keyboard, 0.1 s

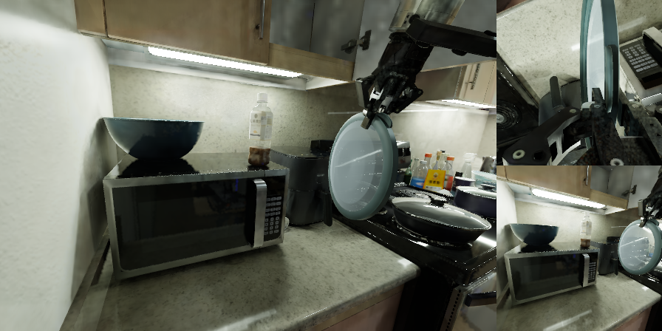R 273 -10 453, -12 95 30, -99 -10 -6, 16. Camera 413, 1 21 98, 100 -5 0

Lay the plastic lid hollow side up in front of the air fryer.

> a4 f13 s1 q1 l3 x16
